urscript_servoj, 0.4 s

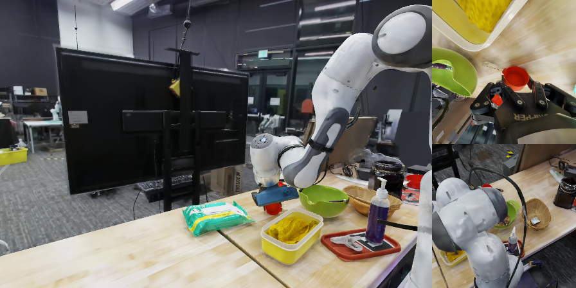R joints 21 7 -21 -142 -59 148 86, 495 -70 33, 19 -50 -85, 61 73 -29, 60. Camera -20 613 429, 79 -59 -18, -60 -80 3
servoj([0.3588, 0.1146, -0.3635, -2.4854, -1.0306, 2.5770, 1.5087])
rq_move(83)

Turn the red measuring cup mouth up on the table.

servoj([0.3572, 0.0611, -0.3389, -2.4579, -0.8256, 2.4902, 1.1941])
rq_move(198)
